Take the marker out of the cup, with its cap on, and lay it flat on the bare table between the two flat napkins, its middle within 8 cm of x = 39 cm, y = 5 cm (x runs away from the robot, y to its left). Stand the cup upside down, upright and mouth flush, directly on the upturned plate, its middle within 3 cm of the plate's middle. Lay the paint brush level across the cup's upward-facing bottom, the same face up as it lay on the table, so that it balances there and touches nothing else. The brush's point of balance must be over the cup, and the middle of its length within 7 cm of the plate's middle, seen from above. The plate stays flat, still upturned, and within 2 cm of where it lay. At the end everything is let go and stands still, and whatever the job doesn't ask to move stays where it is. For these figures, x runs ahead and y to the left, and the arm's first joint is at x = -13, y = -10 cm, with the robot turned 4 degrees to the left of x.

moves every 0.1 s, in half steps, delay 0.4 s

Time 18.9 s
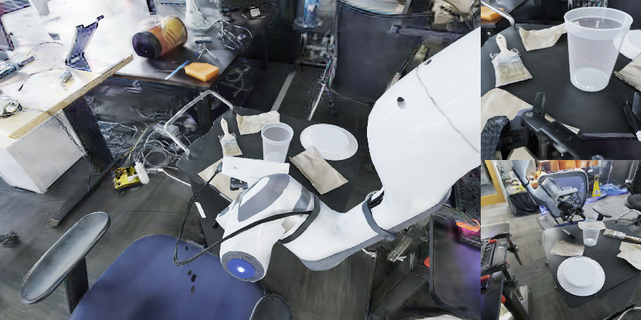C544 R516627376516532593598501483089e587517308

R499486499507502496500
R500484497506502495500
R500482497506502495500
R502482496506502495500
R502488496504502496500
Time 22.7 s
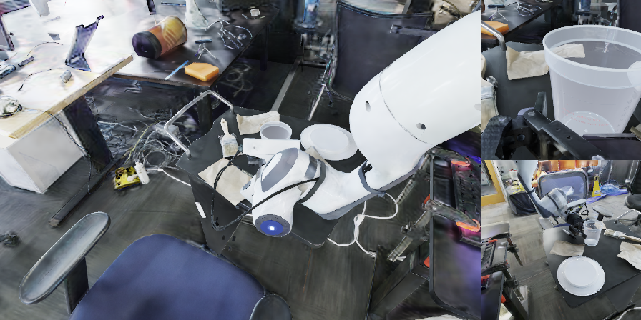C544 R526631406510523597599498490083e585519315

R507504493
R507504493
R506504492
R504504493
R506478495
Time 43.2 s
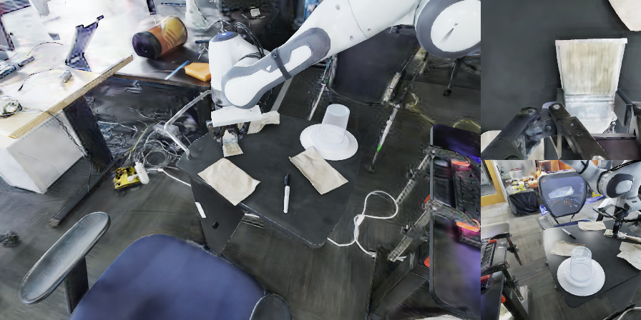C544 R492644419501600500403500476052e591530372

R503472500
R506450500
R516416499
R527386497
R550366494
R572356492
R601366490497500494490
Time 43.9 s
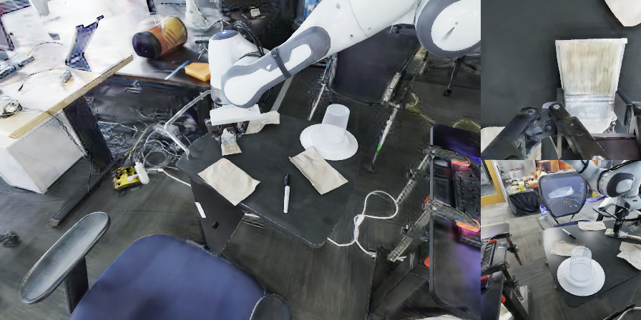C544 R490642420499600501403499477052e591528372

R623376488495498494490
R633402484495498494490
R631422478495496494490
R615444473496494496490
R600458472497492497490
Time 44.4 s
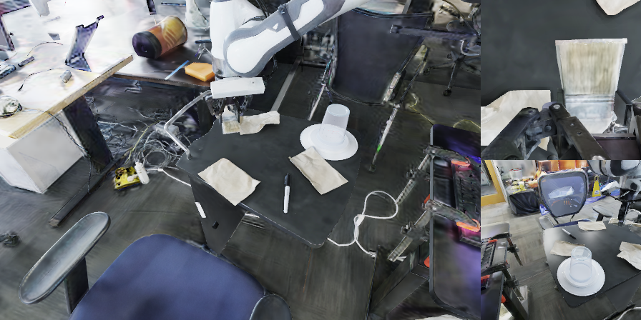C544 R493621423498600502402498478051e594509372

R586466471496492498490
R574472474496492498490
R564474478496492498490
R553476480497492500490
R546478481497492500490
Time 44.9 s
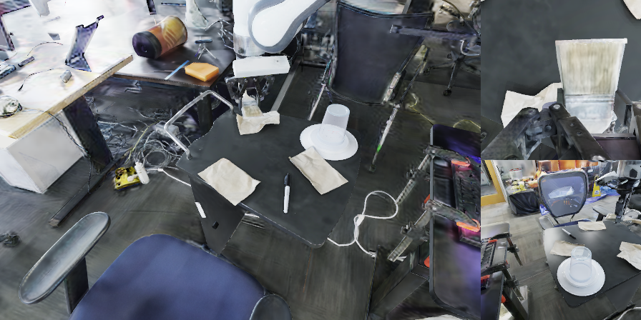C544 R509610424500600501402500480051e602489372

R543480481497492500490
R542480480497492500490
R543480481497492500490
R542480483497492500490
R536482483497492500490
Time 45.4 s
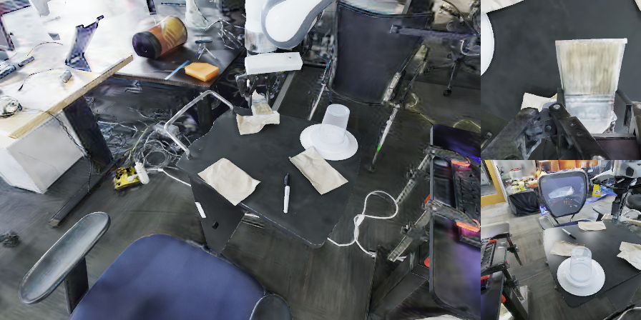C544 R516608423500600501402500481051e606483371

R530484482497492500490
R525484482497492500490
R522486482497492500490
R522486482497492500490
R520488484497492500490
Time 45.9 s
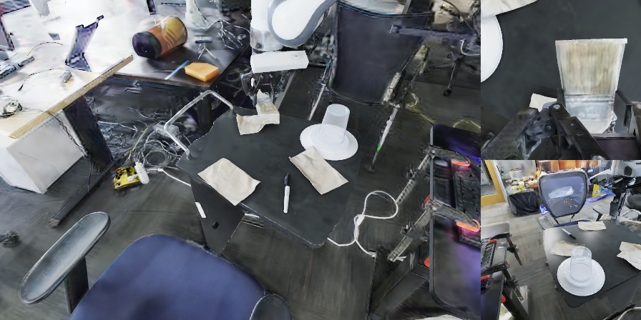C544 R519607424500600501402500481051e607480371

R516492485
R509496489
R503502494
R499504499
R496504501
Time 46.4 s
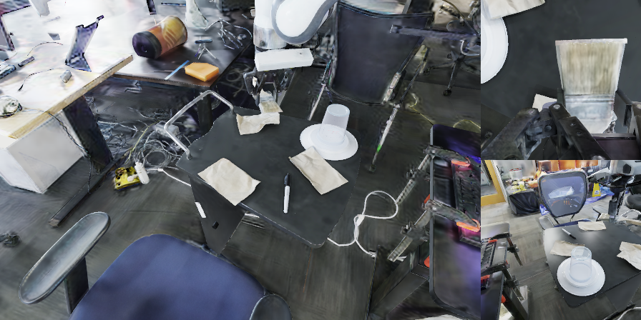C544 R521606422500600501403500478051e609478371

R496504504
R496504504
R496504504
R494504503
R494504503
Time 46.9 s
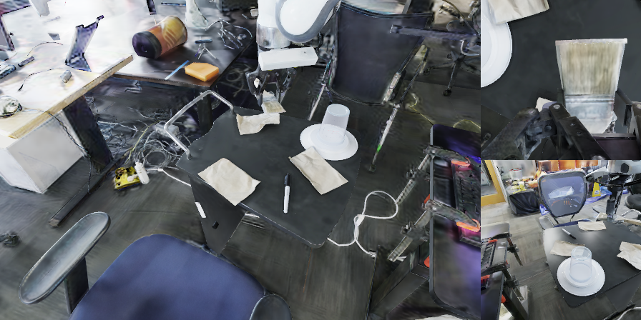C544 R522605421500600500403500477051e610477370

R494504503
R494504503
R494504503
R494504503
R494502503
R494502503
R497500503
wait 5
R531498498
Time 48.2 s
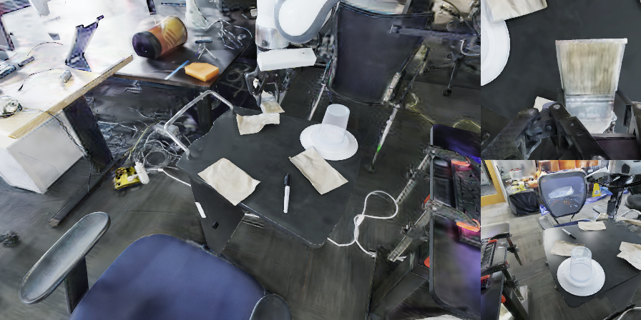C544 R521606421500600500403500477051e610477371

R562496499
R564496498
R584490495
R598482490
R598478487
R609476485
R616476483
R609478482
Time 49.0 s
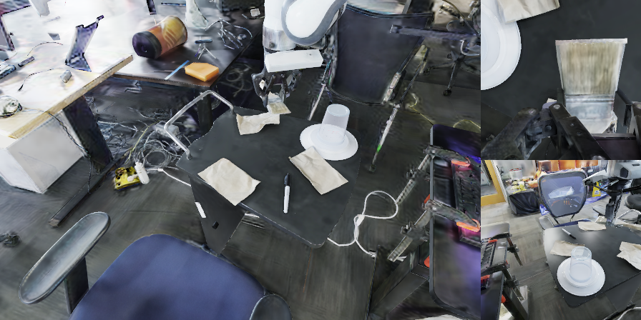C544 R528607423500600499403500478051e612475371

R615478482
R617480481
R607480482
R612482482
R615484482
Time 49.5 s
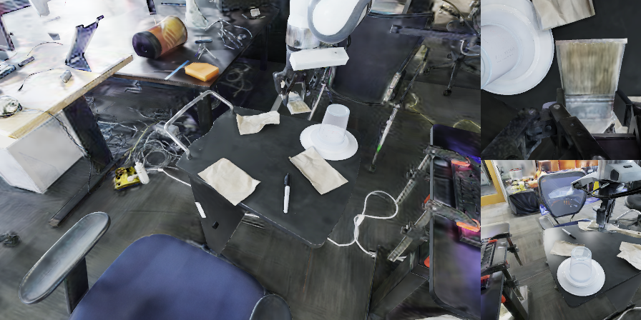C544 R545606423501600499403500477051e620468370

R607484482
R609490482
R609494482
R590494481
R574508482
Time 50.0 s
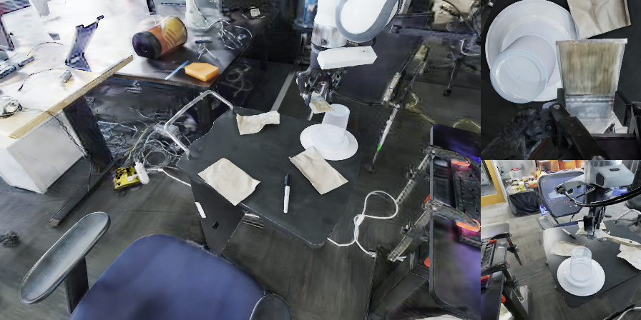C544 R559606423501600499403500477051e627462368

R560520482
R544526483
R533530485
R523522489
R516514493
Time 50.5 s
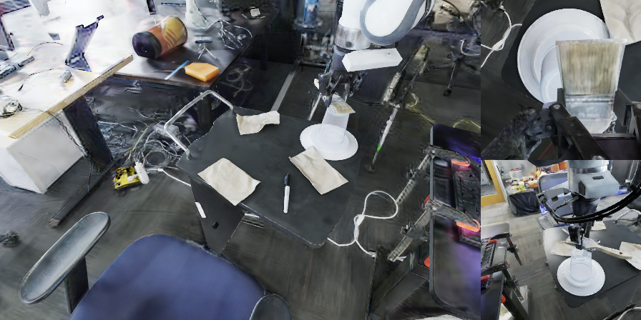C544 R573608422501600499403500477051e632459367

R514508495
R513502496
R513500496501500501524
R513500496501500501524
R513500496500500500524
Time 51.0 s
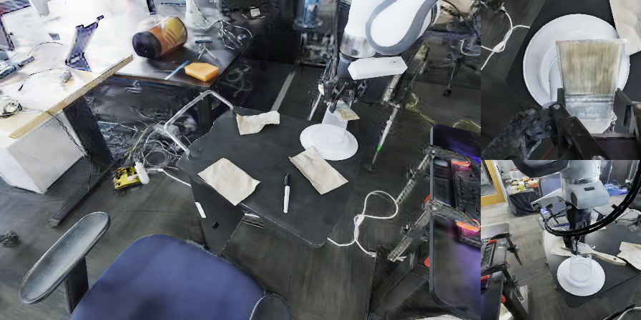C544 R577611421500600499403500477051e632459368

R510500493500500500517
R506498495500500500508
R502496496
R500494497
R500494497
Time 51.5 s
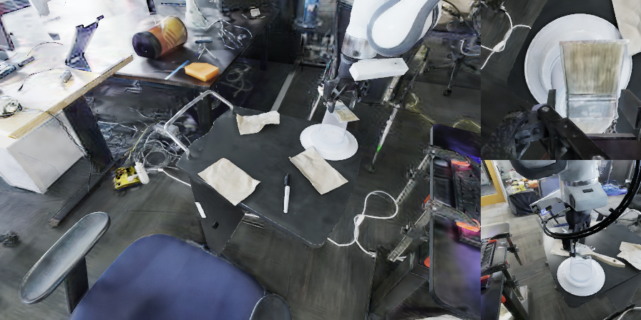C544 R578612421500600499403500477076e632460368

R500494497
R500496497
hold
hold
R499480499
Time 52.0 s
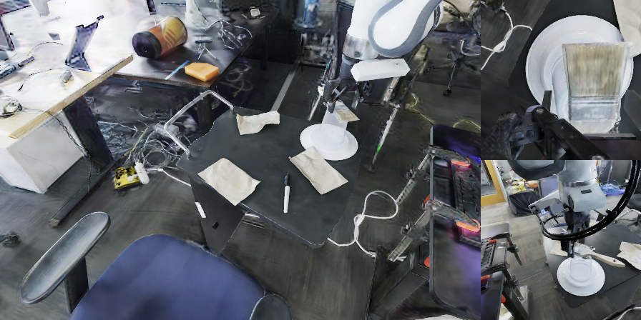C544 R578612421500600500403500477075e632459368

R500462500
R501434499
R504412496
R506404495
R507406493
R507422490
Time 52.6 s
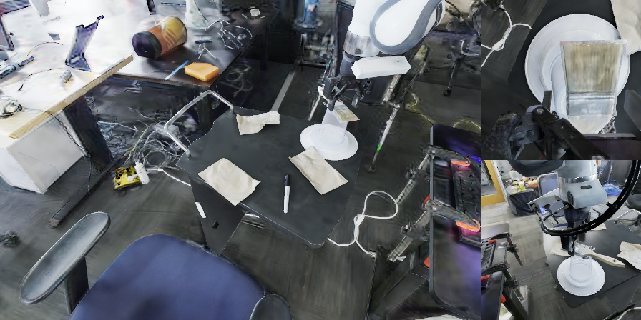C544 R578609421499600500403499477075e633458366

R507438490
R507464490
R506482492
R507496493
R506502495
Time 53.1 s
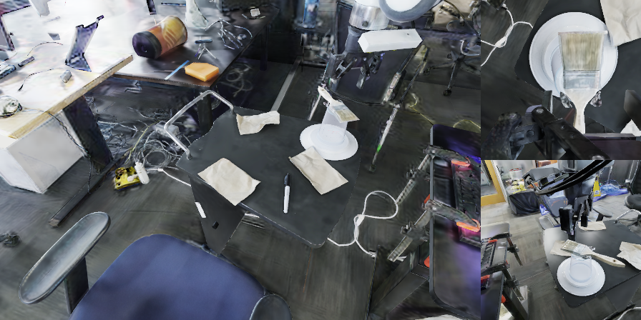C544 R577593422499600501403499478075e641452358

R504502496
R503500497
hold
hold
hold
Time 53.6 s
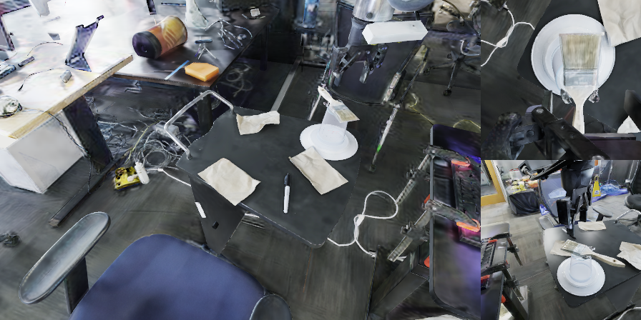C544 R578590421499600501403499477075e643451355

R496498504
R496498504
R498500504
R498500504
hold
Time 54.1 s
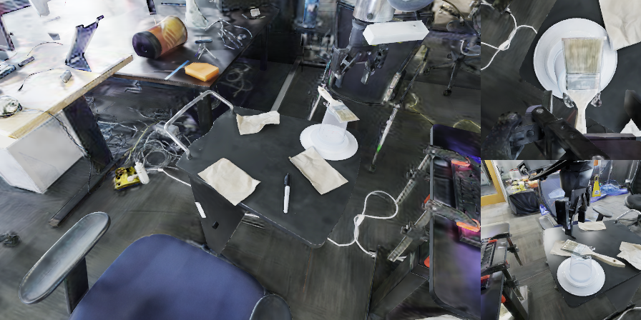C544 R579591420500600500403500477075e643451355

hold
hold
hold
hold
hold
hold
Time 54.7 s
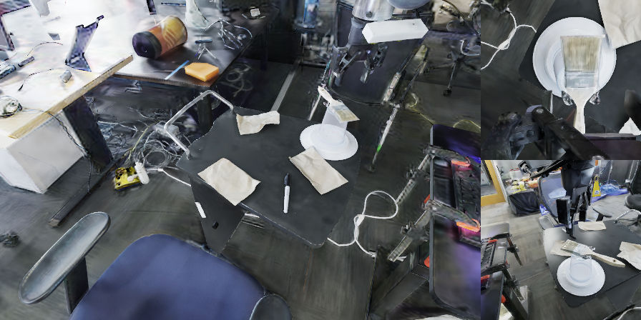C544 R578590420500600500403500477075e643451355

hold
hold
hold
hold
hold
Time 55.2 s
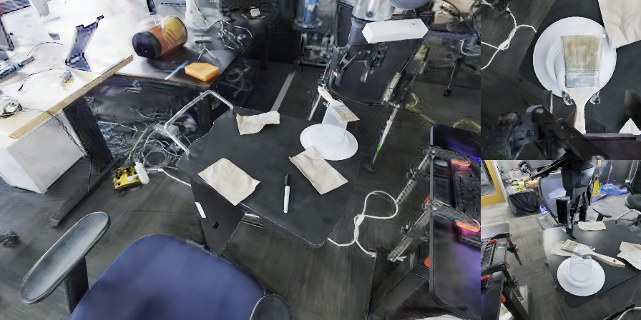C544 R578590421500600500403500477075e643451355

hold
hold
hold
hold
hold
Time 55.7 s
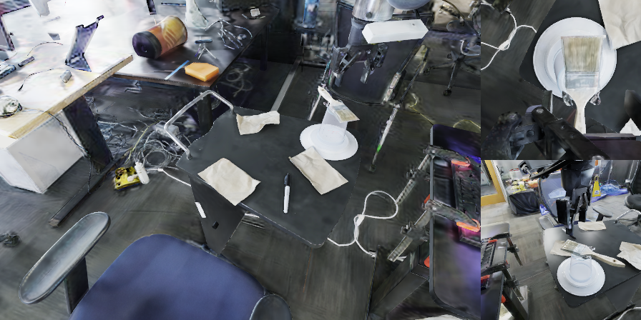C544 R578590420500600499403500477075e643451356

hold
hold
hold
hold
hold
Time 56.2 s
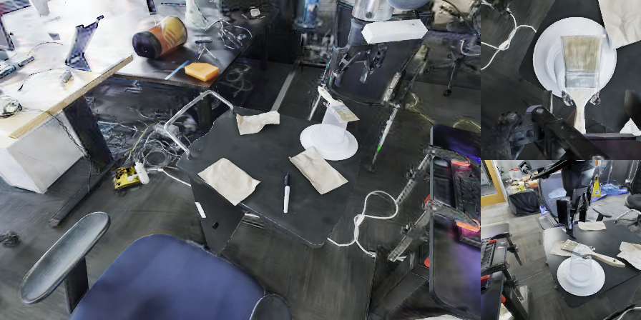C544 R578590421500600499403500477075e643451356

done
